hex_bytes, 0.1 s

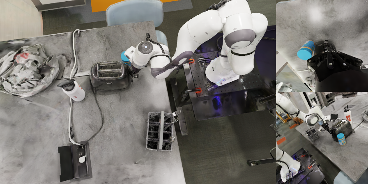R -26 1280 476, -18 98 1, 3 1 -100, 0. Camera 1423, 0 97 26, 100 0 0

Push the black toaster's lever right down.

80580681B800800800FFF
